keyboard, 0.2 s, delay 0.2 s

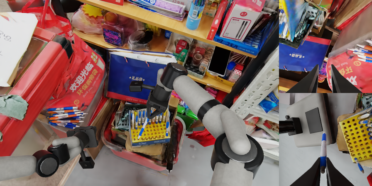R 55 787 345, -32 84 -43, 19 50 84, 8. L -160 848 312, 22 72 66, -96 28 2, 19. Camera 970, 2 87 49, 100 -2 0

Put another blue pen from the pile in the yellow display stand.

R> d26 f4 w9 i2 q6 l2 x6 L> a14 w14 k6 q13 l2 z2
